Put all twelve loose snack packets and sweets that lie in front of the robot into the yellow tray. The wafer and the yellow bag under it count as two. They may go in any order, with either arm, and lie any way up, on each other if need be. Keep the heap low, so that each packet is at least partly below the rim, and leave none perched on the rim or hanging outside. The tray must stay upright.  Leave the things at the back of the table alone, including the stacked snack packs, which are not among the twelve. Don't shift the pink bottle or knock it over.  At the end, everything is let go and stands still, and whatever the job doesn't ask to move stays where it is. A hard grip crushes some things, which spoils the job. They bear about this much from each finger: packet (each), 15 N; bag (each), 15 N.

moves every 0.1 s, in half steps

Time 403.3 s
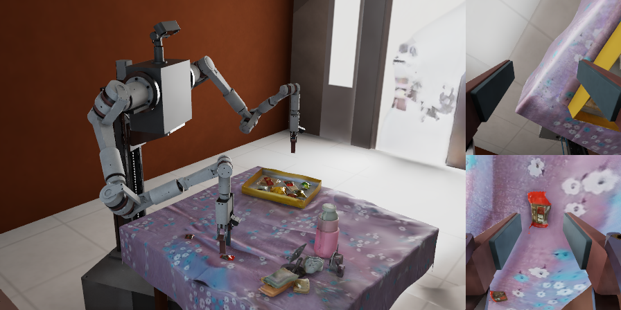C520 R494707585500600500469500405045e414655570 L577684780500600501488501401067e528651832

R503554503500508500495
R499544502500502500495
R499528502500500500495
R499518502500500500495
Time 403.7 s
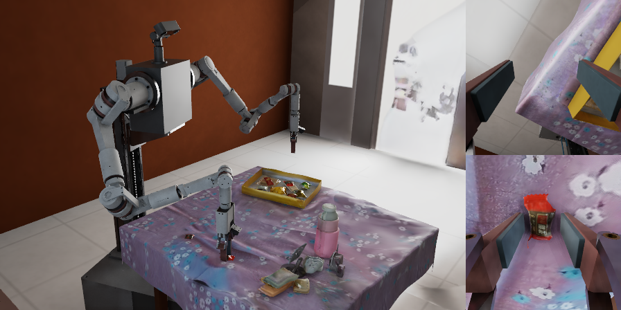C520 R495715586500600500467500406038e412658572 L577684780500600501488501401067e528651832

R500508500500500500495
R498502499502500501495
R500500500500500500495
R500500500500500500495
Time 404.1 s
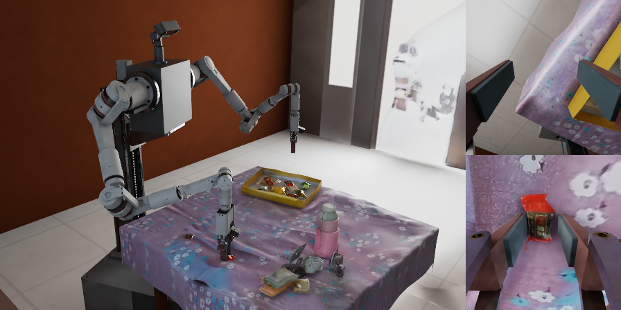C520 R495715585500600500467500406032e412658572 L577684780500600501488501401067e528651832

R499500502500500500495
R500500500500500500495
R500500500500500500495
R500500500500500500495
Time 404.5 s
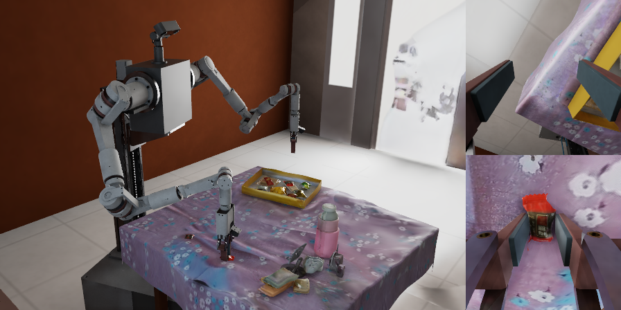C520 R495715585500600500467500406027e412658572 L577684780500600501488501401067e528651832

hold
hold
hold
R500482500500500500507
R502464501
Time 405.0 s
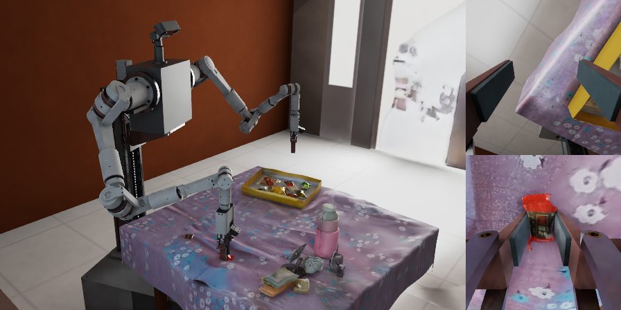C520 R494714586499600500467500406027e413657571 L577684780500600501488501401067e528651832

R505432504501494498500
R506406507499488497500
R528408542499478493500
R546422580501470492500
